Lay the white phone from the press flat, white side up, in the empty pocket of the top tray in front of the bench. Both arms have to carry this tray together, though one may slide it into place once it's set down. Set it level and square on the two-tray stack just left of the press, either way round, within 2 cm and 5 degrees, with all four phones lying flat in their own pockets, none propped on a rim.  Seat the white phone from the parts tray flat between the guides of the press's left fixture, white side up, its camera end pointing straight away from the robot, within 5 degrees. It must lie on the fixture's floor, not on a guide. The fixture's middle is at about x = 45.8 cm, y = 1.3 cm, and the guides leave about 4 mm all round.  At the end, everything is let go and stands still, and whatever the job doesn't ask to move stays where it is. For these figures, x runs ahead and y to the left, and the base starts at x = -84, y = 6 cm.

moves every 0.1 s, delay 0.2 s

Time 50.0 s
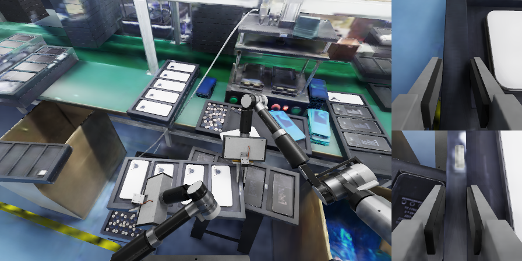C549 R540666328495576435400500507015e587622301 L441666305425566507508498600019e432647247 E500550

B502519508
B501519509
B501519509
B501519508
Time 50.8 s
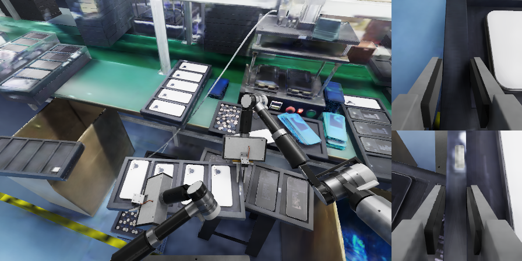C549 R545664330495576435400500507015e593621303 L446665306425566507508498600019e438645249 E500550

B500509504
B499505502
hold
hold
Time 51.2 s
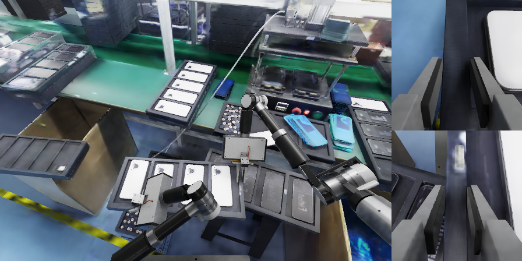C550 R543672326495576435400500507015e591628299 L444672303425566507507498600019e436652246 E500550

hold
R498496499500502500490 L497496506499502500490
R496492498500504500490 L494492512499504500490
R494487497500506500490 L490486521500507500490
R492482496500508500490 L487483527501509500490
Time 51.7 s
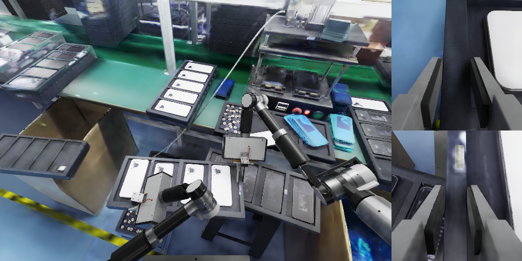C550 R543670326494576436400500510015e591629299 L443670305426566509510498599019e434652248 E500550

R489477495500511500490 L484478535501511500490
R486474494501512500490 L482474539500513500490
R484473494501513500490 L482472542501513500490
R484473494501513501490 L483473543501513500490
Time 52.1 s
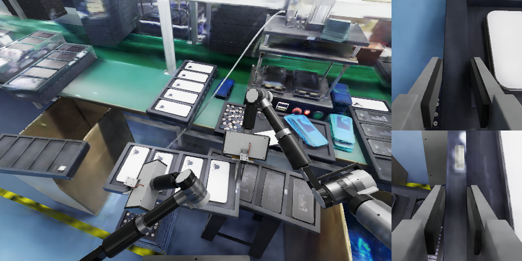C550 R538660324484576437403501525015e589630297 L437662319428567521526497597019e427652258 E500550

R482473494501513501490 L484473543501513500490e483493525
R481473494500513500490 L485472543501513500490e484492524
R480473495500513500490 L487473543500514500490
R479473496501513500490 L488472544501514500490
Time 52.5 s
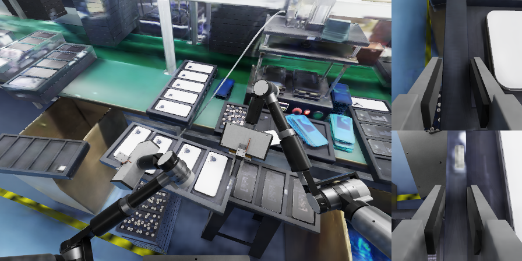C550 R531649322473577443410501544015e585632294 L431651337434567535544496590019e418649270 E500550

R478473496501514500490 L490472544501514500490
R477472496501514500490 L492472544500514500490
R476473497500513501490e487497499 L493472544500513500490
R475473498500513501490e489495501 L494471545501514500490
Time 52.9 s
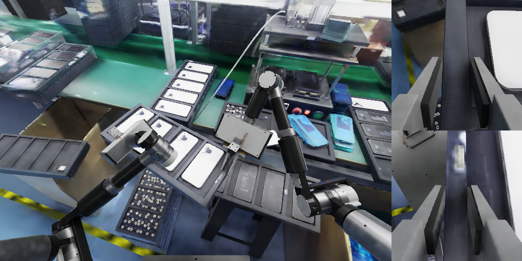C550 R522638320462578450421501561015e578632292 L427640355444567549562495578019e411644281 E500550

R483482499501509500490 L497480531501509500490
R490489499501505500490 L499489517501505500490
R493493499500504500490 L500493513500504500490
R492493500500504500490 L499493513500504500490
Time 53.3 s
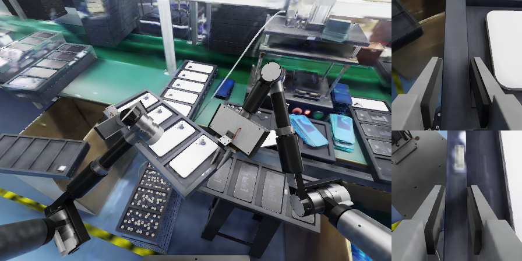C550 R515630320455578456431501572015e573630292 L426632368451567557573495569019e407639288 E500550

R492493500501504500490e504498504 L500492513500504500490
R492493500500504500490e507499504 L500493513500504500490
R494494500501503500490 L500493513501504500490
R496496500 L499495508
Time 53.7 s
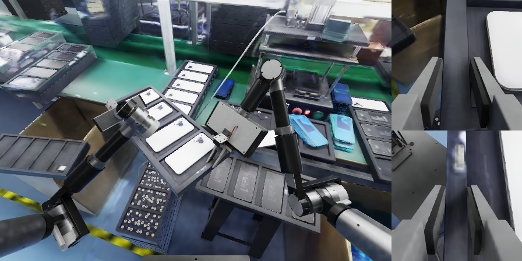C550 R512627320453578459435501576015e572630292 L426629374455567559576495564019e405637291 E500550

R494499500500503500490 L500499509500503500490
R492501501500504500490 L501502513500505500490
R491502500500504500490e506503499 L501502514500505500490
R491503500500504500490e508503500 L501502514500505501490
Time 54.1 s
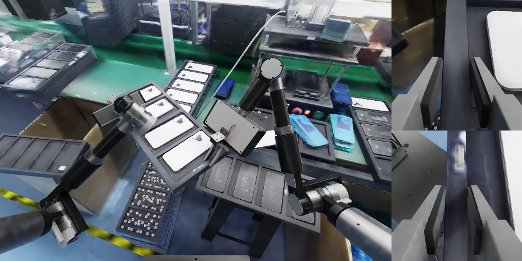C550 R509626320451579462439501580015e573630292 L426628378458566562580494560019e403636292 E500550

R493503501501504500490 L501502514500504500490
R492502501500505500490 L501502514500505500490
R491502500500504500490 L501502514500505500490
R494502500500503500490 L501502510500503501490
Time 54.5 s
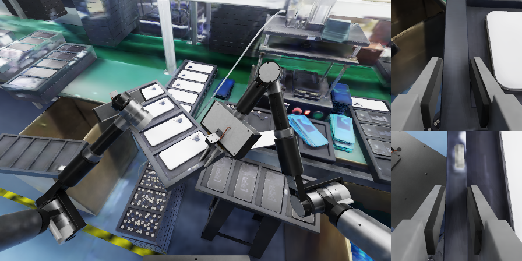C550 R506627321449579466445500583015e574631292 L427629384463566565584493555019e401635293 E500550

R494502500500503500490e507502501 L502501510500503501490
R492502501500504500490e508502501 L503502512500505500490
R493503502501504500490 L502502514500505500490
R492503501501504500490 L502502514500505500490
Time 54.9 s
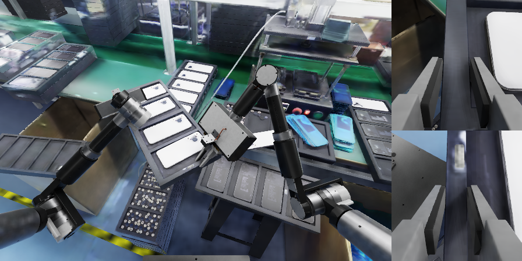C550 R503628321447579469450501586015e574632291 L428630389466566567586493550019e399634294 E500550

R491503501500504500490 L503502514500505500490
R491502501500505500490 L502502513500505500490
R491502501500505500490e506502500 L502502513500505500490
R494502501e509501503 L502501510500503501490
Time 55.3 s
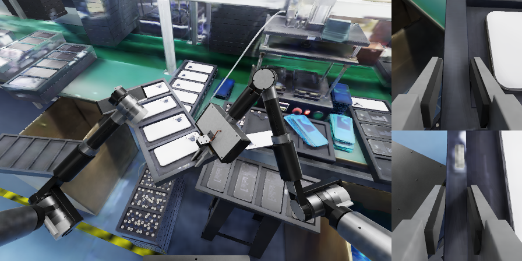C550 R499630322445579473456500590015e574633290 L429631395472566569590493543019e397633294 E500550

R495503502501502500490 L502501510500503500490e502500501
R492502502501504500490 L504502512500504500490
R491502502500505500490 L504503513500504500490
R491502502500505500490 L504503513500505500490
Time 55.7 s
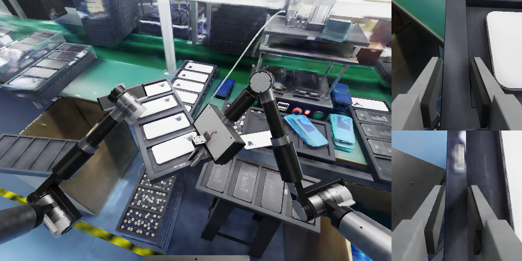C550 R496631323444579477461500592015e576633290 L430632400475566571592493538019e396632295 E500550

R491503502500504500490e506501501 L504502513500505500490
R491503502500504500490e507501502 L504502514501505500490
R492503503501504500490 L505502514501505500490
R494501502500503500490 L503501509500503500490
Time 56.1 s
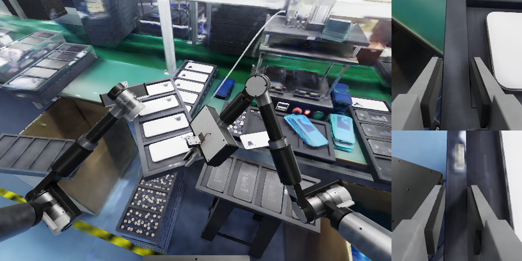C550 R492632324443580481468500595015e575634289 L432633405481566573594492532019e395631296 E500550

R494502502500503500490 L503501509500503500490
R492502503500504500490 L505502512500505500490
R491503503500505500490e505500502 L506502513500505500490
R491503503501505500490e507500503 L505501513500505500490
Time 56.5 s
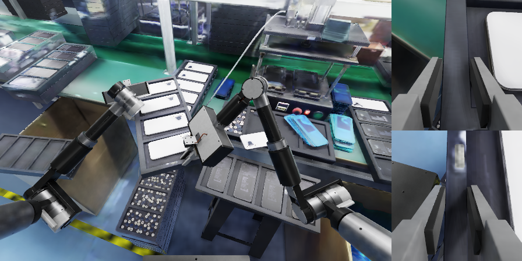C550 R489633325442580484474500597015e576634289 L435635411486566574596492525019e394630297 E500550

R492503504501504500490 L506502513500505500490
R491502504500504500490 L506502513500505501490
R491502503500505500490 L505502513500505501490
R493502502500503500490 L503500509501503500490
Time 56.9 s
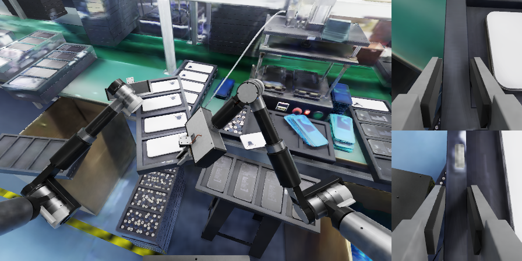C550 R486634327441580489480499598015e576634289 L437636415490566575598492520019e394628299 E500550

R493502503500503500490e505499504 L504501508501503500490
R492502504500504501490e506498505 L506502511500504500490
R492503505501504500490 L507502512500505500490
R492503505501504500490 L507501512500505500490
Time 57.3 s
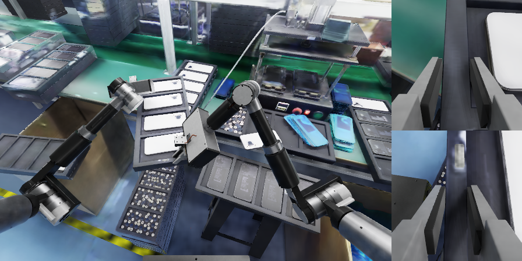C550 R483635328440580492486499599015e576634289 L439636419495565576599492514019e393627300 E500550

R491502504500505500490 L507502512500505500490
R491502505500505500490 L507502513500505500490
R491502505500505500490e503498504 L507502513500505500490
R494502503500503500490e506497506 L504501509501503500490
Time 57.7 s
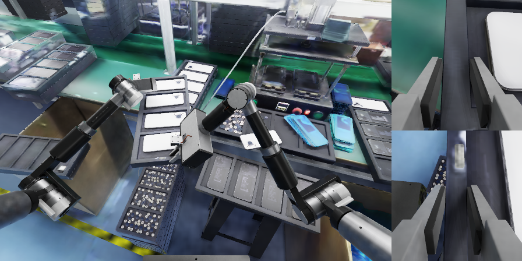C550 R479637330440580497493499600015e576634289 L442638425500565576599491507019e393625302 E500550

R495502504500503500490 L505501508501503500490
R492502506500504500490 L507502510500505500490
R491502506500505500490 L508501511500505500490
R491503506500505500490 L508501512500505501490
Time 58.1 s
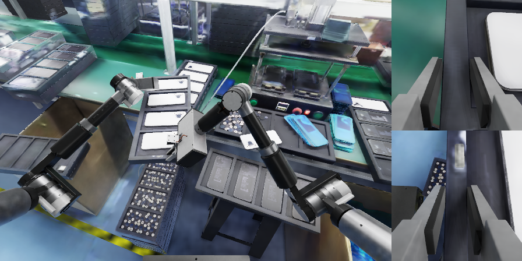C550 R476638333440580501499498600015e576633291 L445639429506565576600491500019e393622304 E500550

R491503505500505500490e503497505 L508502512500505501490
R491502505500505500490e504496507 L508502512500505500490
R492503507501505500490 L508501512501505500490
R494502504 L505500508501503500490
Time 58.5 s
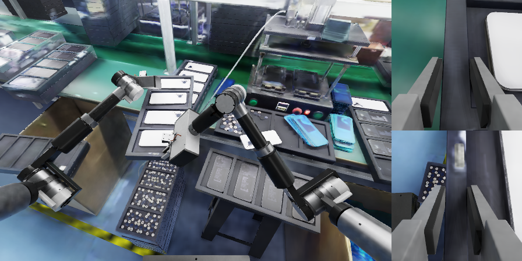C550 R473639336441580506507498600015e575633291 L449640434511565575599491493019e394619306 E500550

R494501504500503500490 L505501507500504500490
R492502507500504500490 L508502510500505500490
R491502508500505500490e500495505 L509501511500505500490
R491502507500505500490e501495506 L509502511500505500490
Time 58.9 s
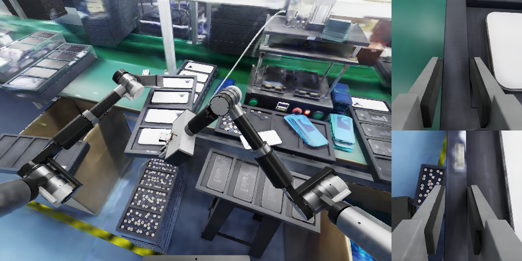C550 R470640338441580509511497599015e574632292 L451640437515565575599491488019e394617308 E500550

R492503508500505500490 L509501511501505500490
R492503508500505500490 L509501511501505501490
R491502507500505500490 L508502511500505501490
R493501505500504500490 L506500508500504500490
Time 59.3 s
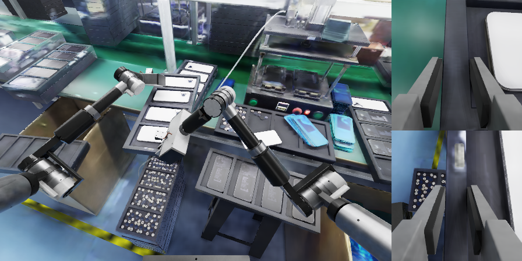C550 R467642341442581513518497598015e573630293 L454642442520564574598491482019e396614311 E500550

R493501505500503500490 L506500508501504500490
R492502508500504500490e499495505 L509501509501505500490
R492502509500505501490e500494506 L510501510500505501490
R493502509500505500490 L509501510500505501490
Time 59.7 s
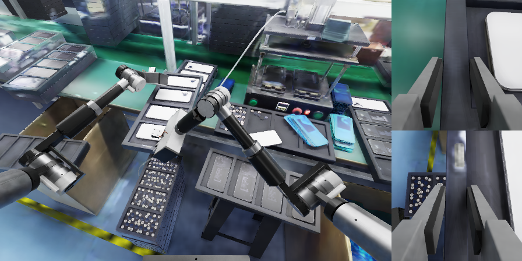C550 R464642344443581517524497597015e571629293 L457643445525564573596490475019e397610313 E500550

R493503508500504500490 L508500509501504500490
R493502506500504500490 L507500507501504500490
R494501505500504500490 L507501506500504500490
R494501505500503500490 L507500506500503500490
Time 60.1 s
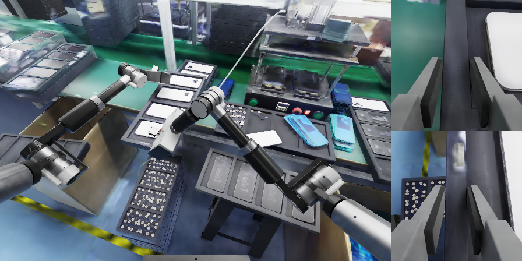C550 R461644348445581521530496595015e570628294 L461643449529564571595491470019e400606316 E500550

R495501505500503500490 L506500506501503500490
R496501504500503501490 L505500505
R497502502e503498504 L503502503
R498504500e504498504 L501504501
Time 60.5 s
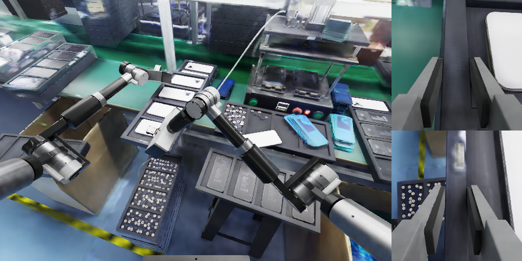C550 R459644350446581524534496594015e568627295 L463644451532563570594491466019e402603317 E500550

R500504500 L500504500
R500504500 L500504500
R500504500 L500504500
R500504500 L500503500
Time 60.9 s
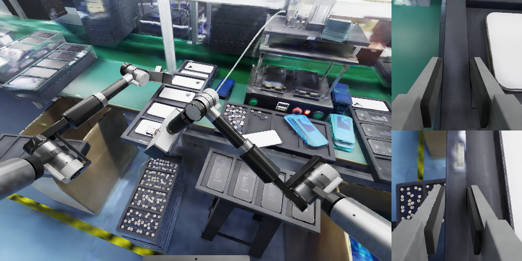C550 R459646350445580524535496594015e569627295 L463646452532563570593491466019e403603317 E500550

R499503500 L501503500
R499502499 L501502501
R500502499 L500502501
R500502500 L500502500
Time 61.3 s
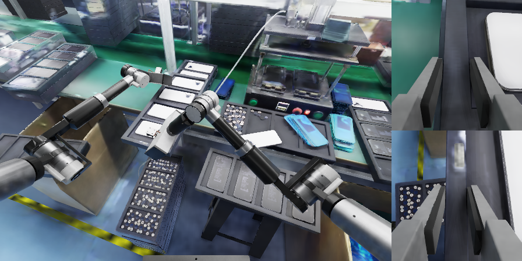C550 R459647350445580524535496594015e570628295 L463647452532563570593491466019e403604317 E500550

R499502500e503498504 L500502500
R499503500e503498504 L501502500
R500503500 L501502500
R500502500 L500502500
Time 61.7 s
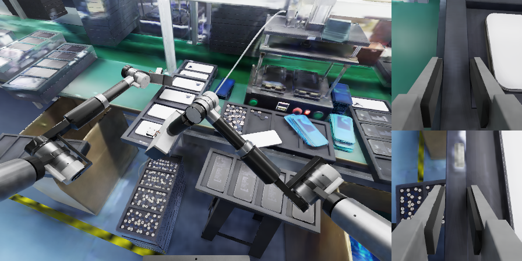C550 R459648350445580524535496593015e571628295 L464647452532563571593492465019e403604317 E500550

R500503500 L500502500
R500503500 L500503500
R500503499 L500503500
R500503499 L500503500
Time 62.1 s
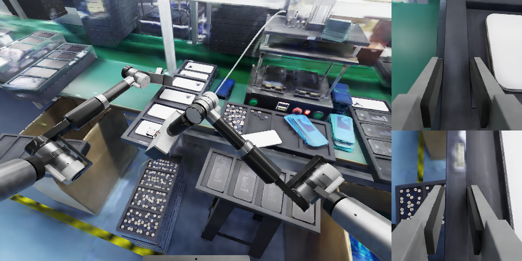C550 R458648351444580524536496593015e571628295 L464648452532563571593492465019e403604317 E500550

L500502500
hold
Le497496502
Le497496502
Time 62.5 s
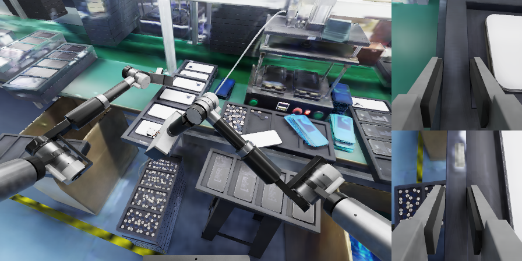C550 R458648351444579525536496593015e571628295 L464648452532563571593492465019e403604317 E500550

hold
hold
hold
R500498499 L500500500499500500514
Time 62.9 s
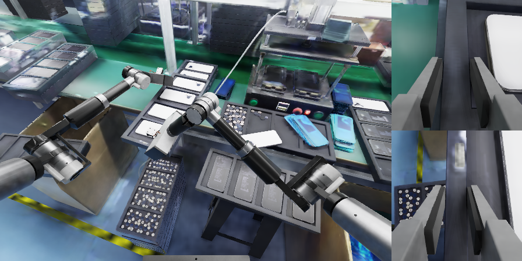C550 R459648351444579525536496593015e571628295 L464648452533562571593492465019e403603317 E500550

R500496500 L501499500499500500510
R499497500 L501493500
R499498499 L500487500
R500498499 L500485500
R500498500 L500486500
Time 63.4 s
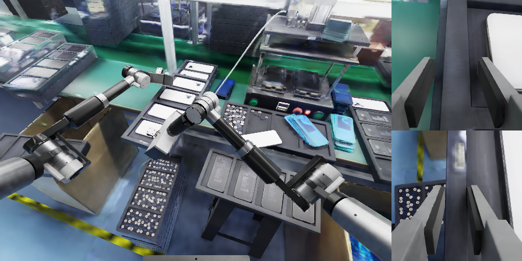C550 R459648351445580524535496593015e571627295 L465646452533563570593491465030e403602318 E500550

R500498500 L500486500
L500488500
R501499505 L497492498
R503499511 L495495496
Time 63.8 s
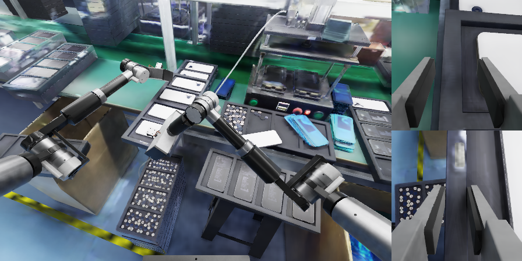C550 R459648351445580524535496594015e571627296 L465640452533563570593491465030e401601318 E500550

R505500513 L494496495
R505499514 L494496494
R504499514 L494495495
R505499515 L494495495
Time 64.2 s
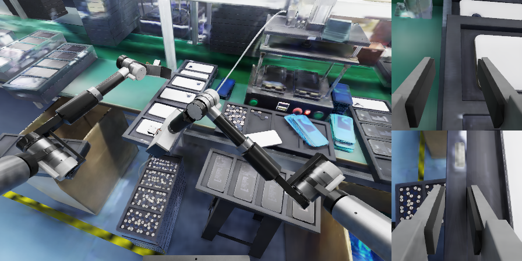C550 R460648354445580523534497594015e571626297 L462637450533563571593491465030e398601318 E500550

R505499514 L495495495
R505499514 L494496495
R504499514 L494496494
R505500515 L494496494
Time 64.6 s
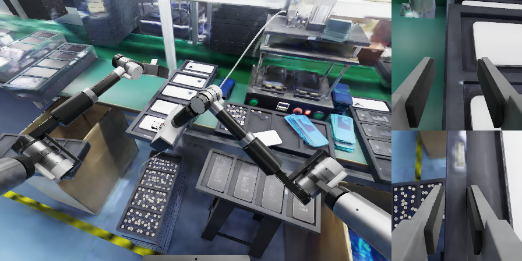C550 R462648359445580523534497594015e572624299 L460634448533563571593491465030e395603317 E500550

R505500514 L495496495
R505499514 L494495495
R505499514 L494495495
R505499515500500500490e495496501 L494495495
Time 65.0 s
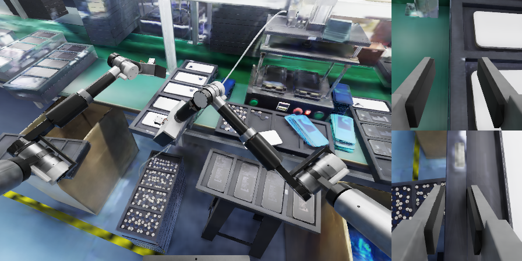C550 R464648365445580523534497594015e572622300 L458632446533563571593491465030e392604316 E500550

R505499514e494496501 L495496495
R504499513 L494496495
R504499514 L494495494
R504499515 L494495494
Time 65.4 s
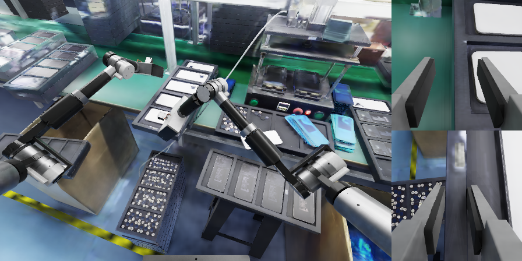C550 R466648370445580522534497594015e571621302 L456630444533563571593491465030e389605315 E500550

R505499514 L495496495
R505499514 L495496495
R505500514 L494495495
R505499514e494495501 L494495495
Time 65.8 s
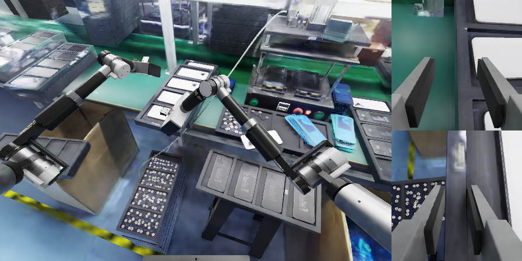C550 R468648376445580522533497594015e571618303 L453628441533563571593491465030e386606314 E500550

R505499515e493495501 L494495495
R503499514500500500490 L495495495
R504499514 L495496494
R505499514 L495496494
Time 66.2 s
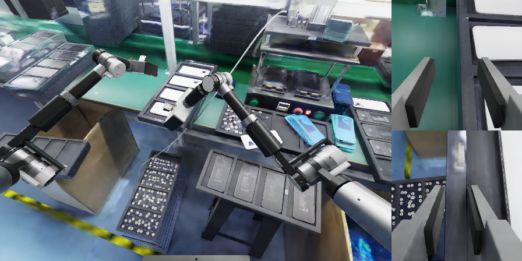C550 R469648382445580522533497594015e570616304 L451626439533563571593491465030e383606313 E500550

R504499513 L494496495
R504499512 L495496496
R503499509 L497497497
R503499508 L497498497
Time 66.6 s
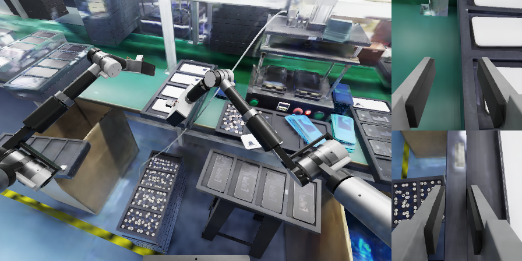C550 R471648387445580522533497594015e569613306 L449624437533563571593491465030e381607312 E500550

R503499509 L496497497
R503499509e493496500 L496497497
R502499508e493496499 L497497497
R501499506 L497498497
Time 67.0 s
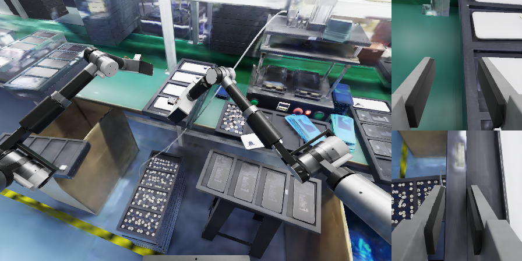C550 R473648390445580522533496594015e569611307 L447623436533563571593491465030e379607312 E500550

R502499507 L498498497
R501499506 L498499498
R501499506 L498499498
R502500505 L498499498
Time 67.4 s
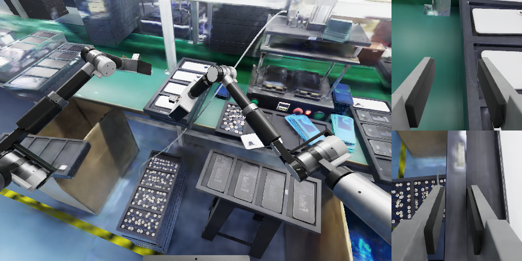C550 R473648393445580522533497594015e568610308 L446622435533563571593491465030e378607311 E500550

R502499505 L499499498
R501500504 L499499498
R501499504 L499499499
R501499504 L499500499
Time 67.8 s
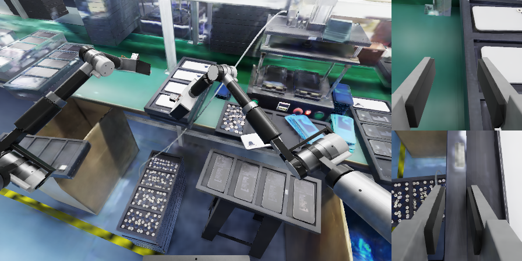C550 R474648394445580522533497594015e567608308 L446621434533563571593491465030e377607311 E500550

R501499504e494498499 L499500499
R501500503e494499498 L499500499
R500500502 L499499499
R500499503 L499499498
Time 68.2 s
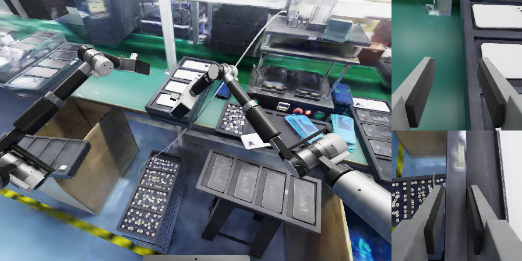C550 R474648396445580522533496594015e566608308 L445621434533563571593491465030e376607311 E500550

R500499503
R501499503500500501490 L499500499
R501500503 L499500499
R501500503 L499499499
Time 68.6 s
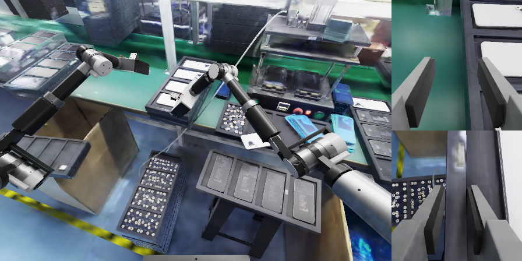C550 R474648396444580522533497595015e566607308 L445620434533563571593491465030e376607310 E500550

R501499503
R501499503 L499500499
R501499503 L499500499
hold
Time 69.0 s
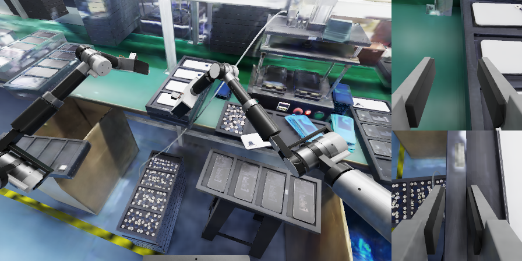C550 R475648397444580522532497595015e566607309 L444620433533563571593491465030e376607310 E500550

Re495499499
Re495499499
hold
hold
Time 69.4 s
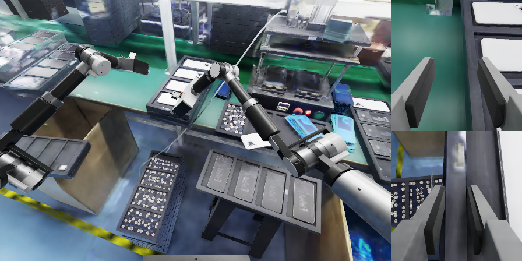C550 R475648398444580522532497595015e565606309 L444620433533563571593491465030e376607310 E500550

hold
hold
R500499499500500500526
R499499498500500500526
